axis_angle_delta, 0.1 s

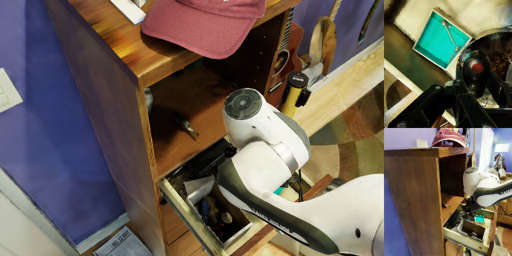R 509 -85 -55, 2 -28 -96, 63 75 -21, 32. Camera 220 293 764, 48 -30 -83, -53 -85 1

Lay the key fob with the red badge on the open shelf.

position: 0.5 0.3 1.8; rotation: -0.35 -0.53 0.77 3.5; gripper: 0.0
